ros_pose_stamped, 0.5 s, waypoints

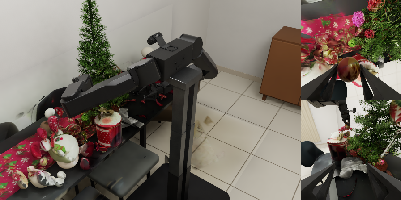R 387 -109 945, 42 91 -7, 91 -42 1, 80. L 529 274 1043, 27 -11 -96, -21 -98 5, 53. Base. Camera -715 1193 2069, 52 -64 -56, -78 -63 0
right_pose: {position: {x: 0.3871, y: -0.1090, z: 0.9447}, orientation: {x: -0.616, y: -0.397, z: -0.574, w: 0.365}}
right_gripper: {position: 0.0799}
left_pose: {position: {x: 0.5292, y: 0.2743, z: 1.0435}, orientation: {x: 0.984, y: -0.102, z: 0.139, w: 0.041}}
left_gripper: {position: 0.0527}
base: {forward: 0.0000, left: 0.0000, turn_left: 0.000}

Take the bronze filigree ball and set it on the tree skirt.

right_pose: {position: {x: 0.3652, y: -0.0920, z: 0.9586}, orientation: {x: -0.594, y: -0.400, z: -0.583, w: 0.382}}
right_gripper: {position: 0.0830}
left_pose: {position: {x: 0.4265, y: 0.1919, z: 1.0573}, orientation: {x: 0.974, y: -0.119, z: 0.092, w: 0.168}}
left_gripper: {position: 0.0477}
base: {forward: 0.0000, left: 0.0000, turn_left: 0.001}
